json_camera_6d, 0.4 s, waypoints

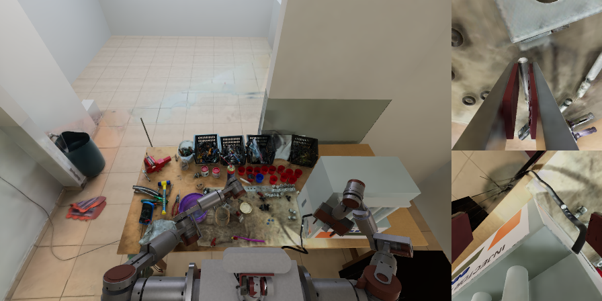R 493 390 1078, -2 63 78, -74 -53 41, 84. L -15 329 1406, -17 55 82, -83 38 -42, 6. Camera 1323, 1 -64 -77
{"right": {"position": [0.493, 0.390, 1.078], "rotation": [-0.676, 0.564, -0.474, -0.737, -0.534, 0.415], "gripper": 0.084}, "left": {"position": [-0.015, 0.329, 1.406], "rotation": [0.539, 0.747, -0.389, -0.826, 0.378, -0.419], "gripper": 0.006}}

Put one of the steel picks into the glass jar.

{"right": {"position": [0.493, 0.390, 1.077], "rotation": [-0.676, 0.564, -0.475, -0.737, -0.534, 0.414], "gripper": 0.084}, "left": {"position": [-0.017, 0.299, 1.296], "rotation": [0.692, 0.392, -0.607, -0.698, 0.577, -0.423], "gripper": 0.000}}
